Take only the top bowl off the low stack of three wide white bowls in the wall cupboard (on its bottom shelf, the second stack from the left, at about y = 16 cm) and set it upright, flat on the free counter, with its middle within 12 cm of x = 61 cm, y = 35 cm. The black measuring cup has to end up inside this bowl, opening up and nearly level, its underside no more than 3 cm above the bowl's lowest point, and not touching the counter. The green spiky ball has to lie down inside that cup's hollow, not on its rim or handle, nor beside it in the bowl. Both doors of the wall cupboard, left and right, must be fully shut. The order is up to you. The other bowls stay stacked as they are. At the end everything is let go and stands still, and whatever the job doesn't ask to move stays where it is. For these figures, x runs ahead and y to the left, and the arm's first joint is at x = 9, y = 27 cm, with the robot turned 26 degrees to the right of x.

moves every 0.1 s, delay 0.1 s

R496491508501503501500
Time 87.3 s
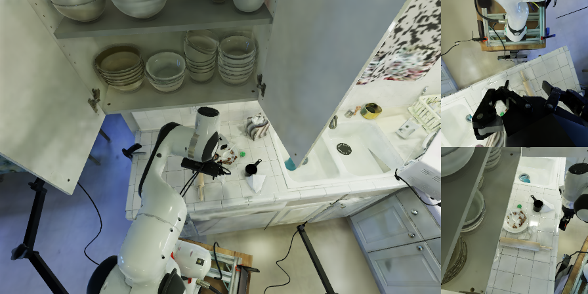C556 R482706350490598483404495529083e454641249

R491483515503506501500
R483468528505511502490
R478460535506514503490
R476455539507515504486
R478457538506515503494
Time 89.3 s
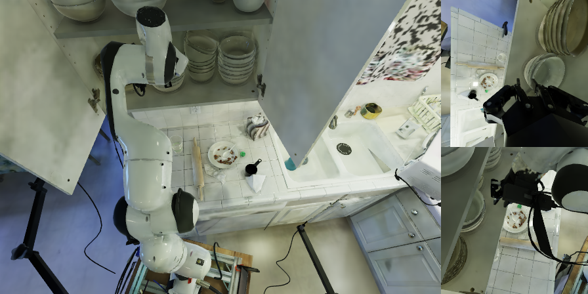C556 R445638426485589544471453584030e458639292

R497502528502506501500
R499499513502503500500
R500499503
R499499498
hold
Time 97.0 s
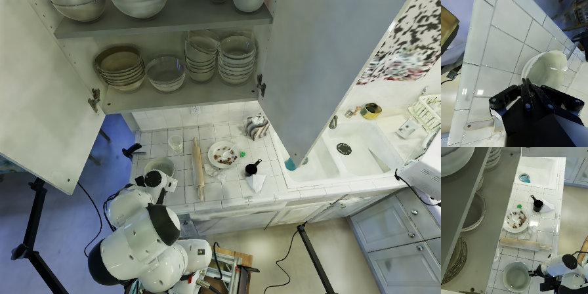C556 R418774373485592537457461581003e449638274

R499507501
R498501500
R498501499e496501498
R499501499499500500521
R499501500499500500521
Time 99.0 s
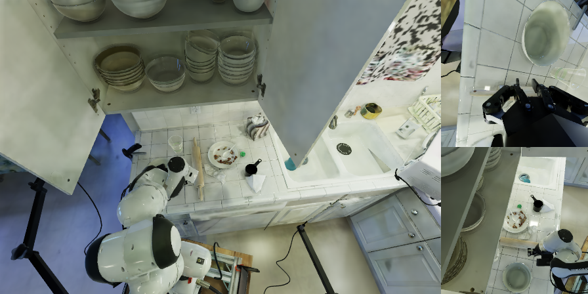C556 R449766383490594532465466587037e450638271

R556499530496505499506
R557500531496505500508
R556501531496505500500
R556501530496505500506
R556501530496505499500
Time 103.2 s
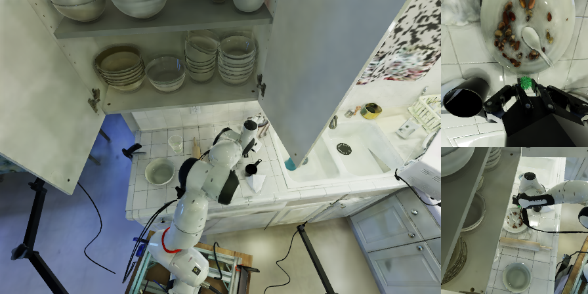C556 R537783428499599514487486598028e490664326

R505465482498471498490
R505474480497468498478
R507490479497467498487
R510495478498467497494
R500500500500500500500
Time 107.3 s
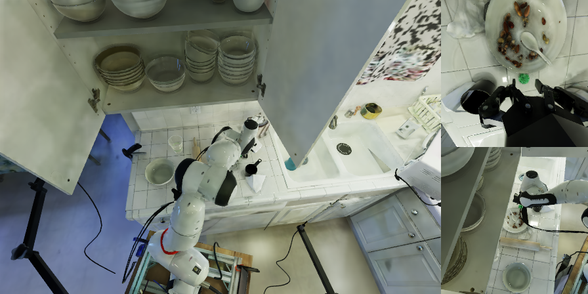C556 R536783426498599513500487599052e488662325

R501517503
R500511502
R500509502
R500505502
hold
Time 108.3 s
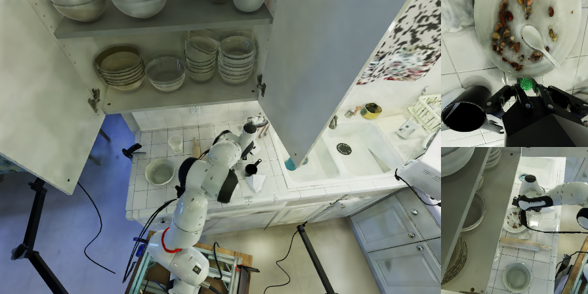C556 R537790427499599514500486599029e490666328

R500500500500500500471
R500500500500500500471
R502494499500500500471
R504488498
R505474494499492500490
R505465490499485499490
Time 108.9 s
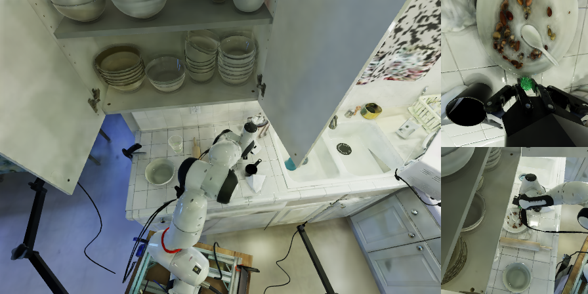C556 R538787427499599514497486599028e489664327

R505461486498477499490
R504464484497470498490
R505478483497469498490
R507488483498470498490
R508497482498469498490
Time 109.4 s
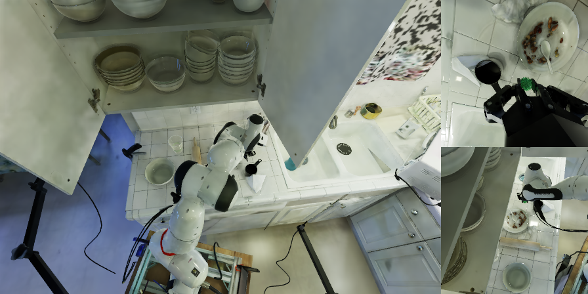C556 R540771419496600508450491586028e489657319

R509498481498469498490
R508497481498469498490
R508498481498469497490
R508498482498469497490
R508498482498469498490
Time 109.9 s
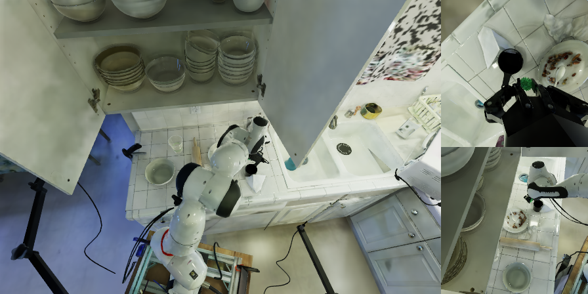C556 R545770410498600502409497542028e490655315

R508497485498475498490
R507498487499480498490
R502499494500490499490
R501499498
hold
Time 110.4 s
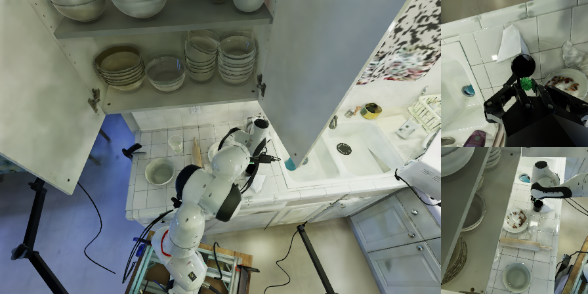C556 R548769404499600500400499508028e491653312

hold
hold
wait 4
R500502494
R499504488
R499508480
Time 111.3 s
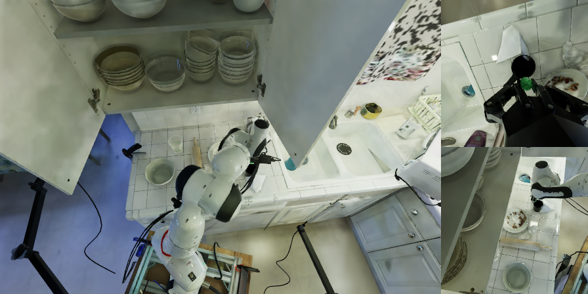C556 R547770403499600500400499509028e491653311

R499510477
R499515483
R499519492
R499523499
R501524500
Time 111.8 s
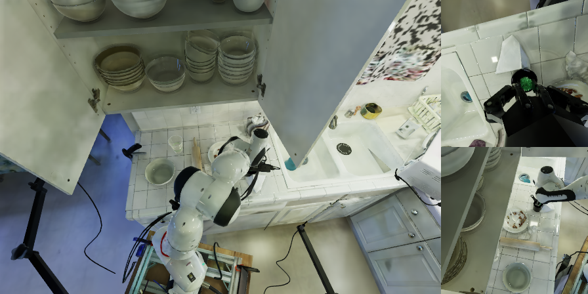C556 R547777395499600500400499509028e490652309

R502519501
R501514501
R500507501
R501503500
R501500500499500500514
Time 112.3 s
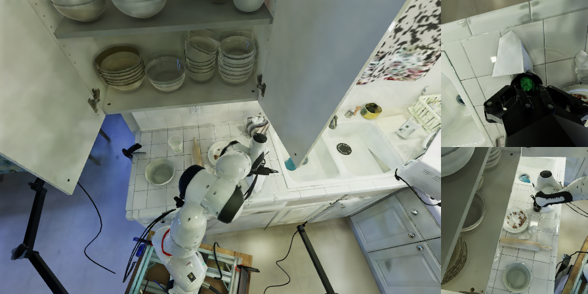C556 R547784395499600500400499509028e493654312

R501500500499499500508
R500500500499499500508
hold
hold
hold
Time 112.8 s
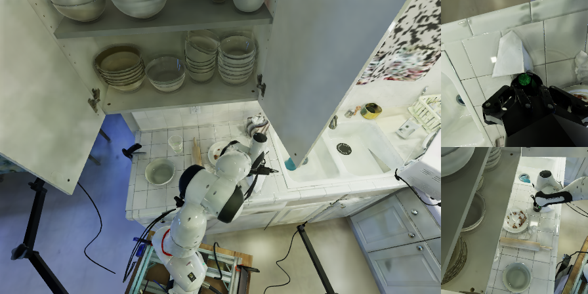C556 R547784395499600500400499508036e493654312

hold
hold
R501491500
R500481500
R500468500500502500500
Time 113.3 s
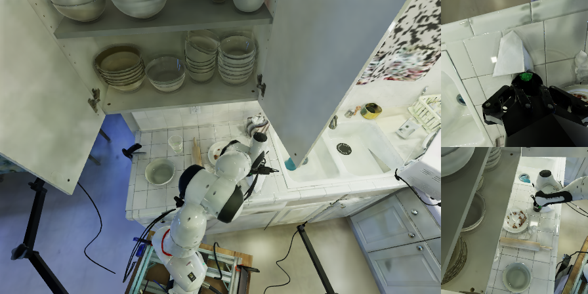C556 R548781395500600499400500508036e492654311

R500463501501504500500
R504477507500512500500
R508492510500519501500
R511503514500522500500
R513502515500523500500
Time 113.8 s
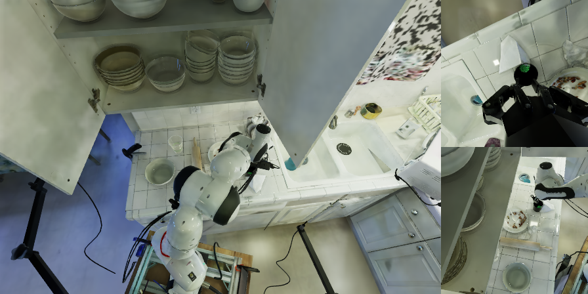C556 R550771398500600500404500529036e490652310

R511500514500523500506
R511501515500523500506
R510502512500519500506
R507500510500515500500
R503499505500508501500
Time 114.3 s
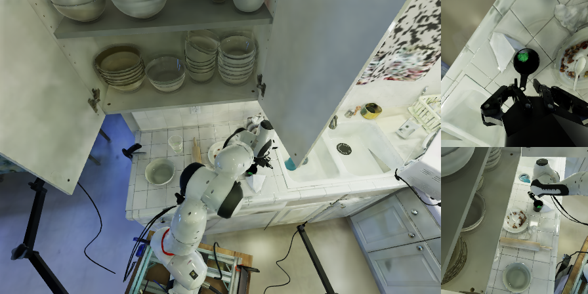C556 R556772405500600500423500564043e493657316

hold
hold
hold
hold
R500505500
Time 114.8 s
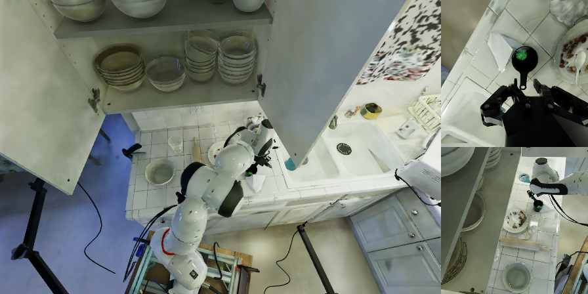C556 R556772406500600500426500567044e493658317

R501509500
R501516500
R501519501
R500517501
R500513501
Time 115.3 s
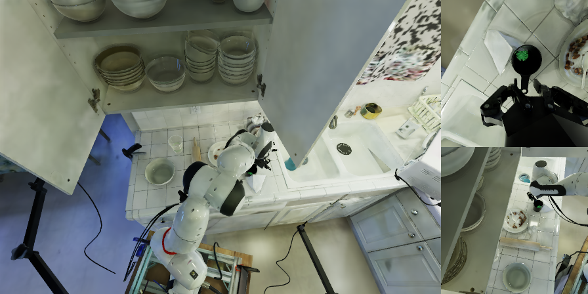C556 R557778406499600500426500567044e495660318

R500505500
hold
R500499500500500499460
R500500500500500499460
R500500499500500500460
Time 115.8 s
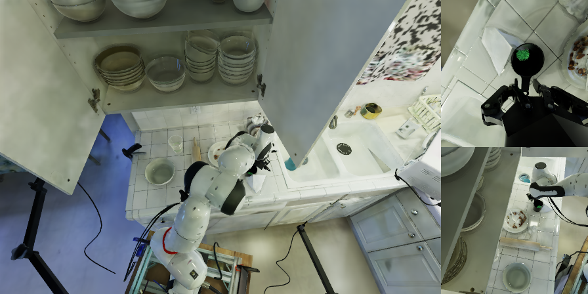C556 R557781406500600500426500567037e495661319

R500500499500500500468
R500500500500500500477
R500500501500500500478
R500500500500500500478
R500500500500500500478
hold
R501497503
R501494507
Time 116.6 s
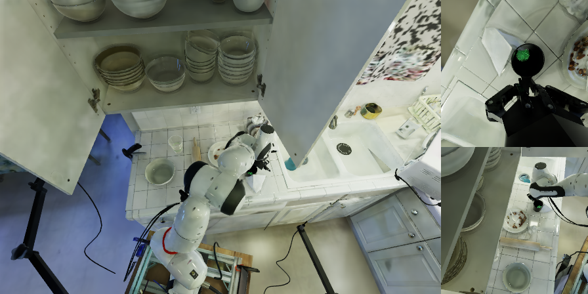C556 R557781406500600500426500567021e495661319

R500485511
R499479513
R489476510
R479477506
R461486499
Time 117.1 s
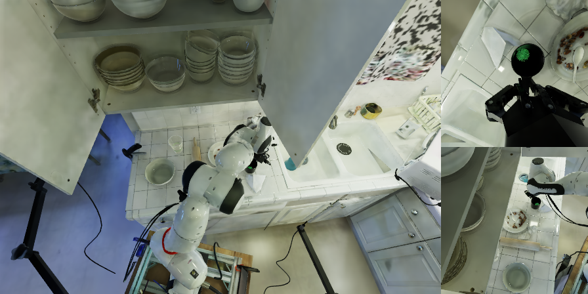C556 R554771411500600500426500567021e493659319

R451493495
R445495490500502500490
R446491489501503500490
R445487485501504500490
R443486483501505500490
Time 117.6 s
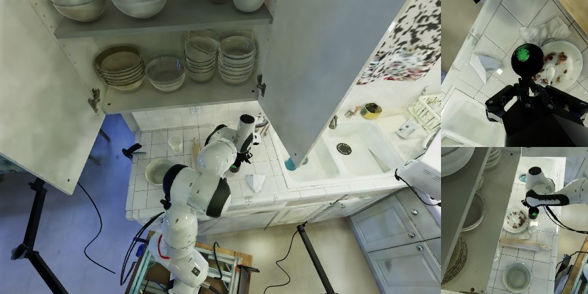C556 R528766408500600500428500569021e481649311

R441487483500505500490
R442487484500505500490
R442490487500505500490
R441492488500505500490
R440496492500504500490
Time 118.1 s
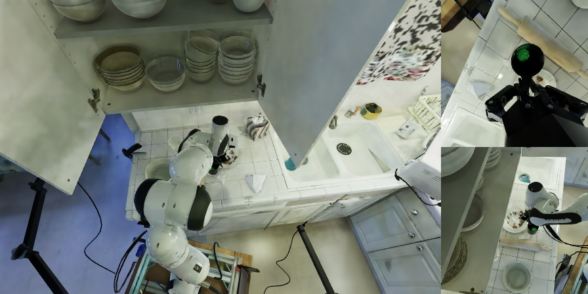C556 R497759400500600500435500576021e467641298

R440498495500504500490
R439500498501505500490
R439501498501505500490
R439502498500504500490
R440502499500504500490
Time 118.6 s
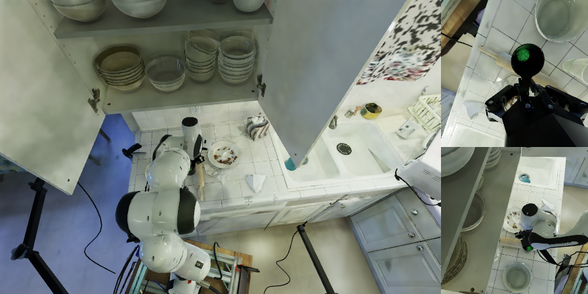C556 R464759399500600500441500581021e459639292

R439501500500504500490
R438502500500504500490
R439502501500504500490
R441502501500504500490
R452501501500504500490
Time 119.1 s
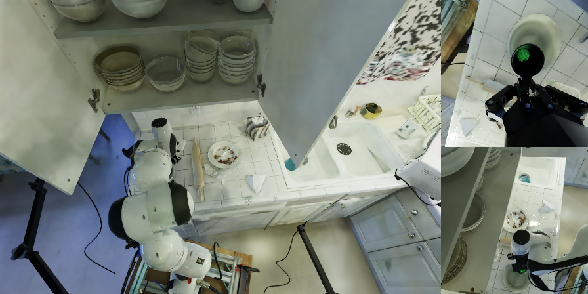C556 R431759398500600500447500585021e454640293

R461501501500503500490
R483501501
R496501501
R503500500
hold
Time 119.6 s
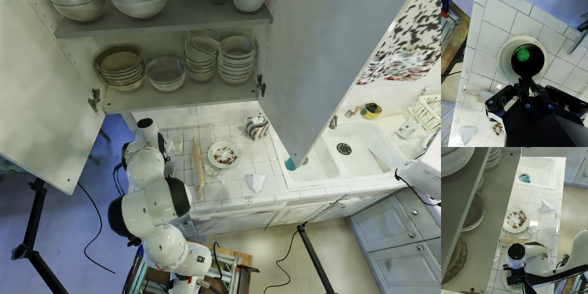C556 R418760399500600501450499586021e453641297

hold
hold
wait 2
R501506500
R501512500
R501524501
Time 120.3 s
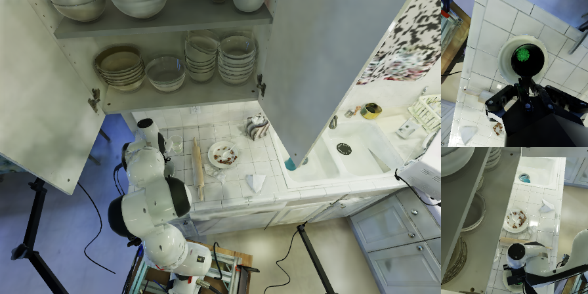C556 R418761398500600500450500586021e453641297

R500530502
R500531502
R500527502
R500520501
R500517501
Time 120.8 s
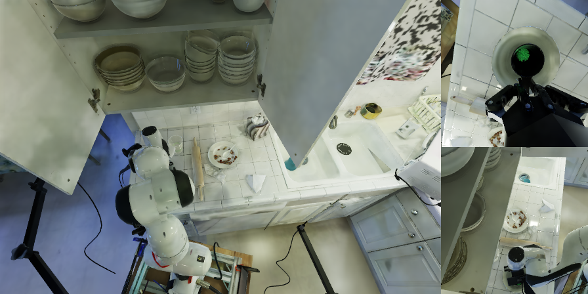C556 R419775398500600500450500586021e454644305

R500511501
R499508501
R499504501
R499504501
R500504500500500500518
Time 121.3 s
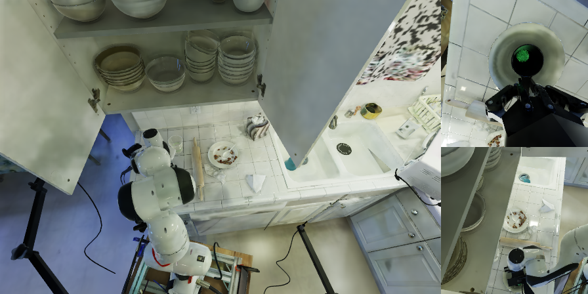C556 R419778398500600500450500586021e454645308

R500504500500500500518
R500504500500500500518
R499502501500500500512
hold
hold
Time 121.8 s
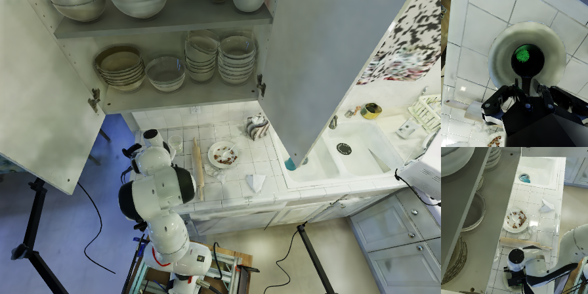C556 R418779398500600500449500586039e454645308

hold
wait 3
R500487501
R500473501
R499453492502497500500
R498444482504493500500
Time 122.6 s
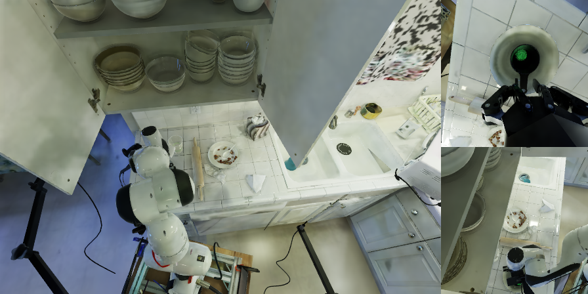C556 R418772399501600501449500586040e453643302

R498445468508487499508
R497449460511483498508
R496453456513482498511
R495452457513482499505
R496452458513482499509
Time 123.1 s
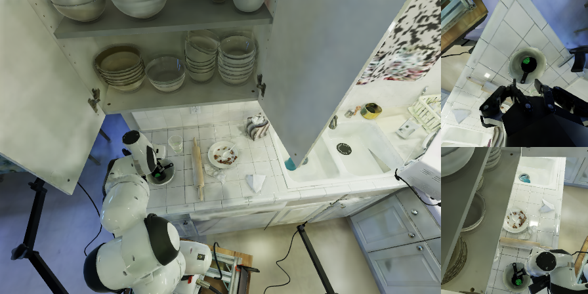C556 R416743382502598520427488567051e450640263

R497453458512482498505
R495453459512482498509
R493452460512482499505
R490452462511483499507
R488453463511483498500
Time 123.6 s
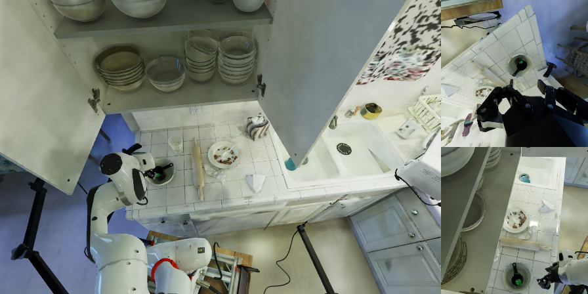C556 R412716362495591542408479534063e460654224

R486452465511483498505
R486452467511484498500
R483451468510484498500
R480450470510485498500
R478450472510485498500
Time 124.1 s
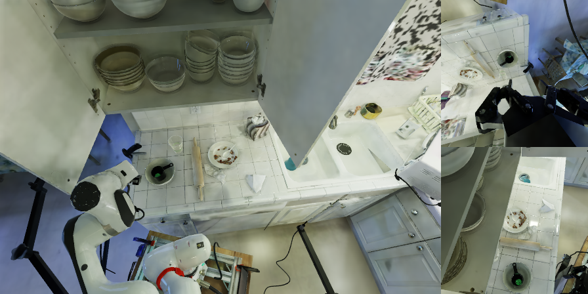C556 R403689344483580557402479499068e476671209

R476450472510485498500
R475451472510486498500
R475450473510486497500
R475450474510486497500
R473450474509485498500
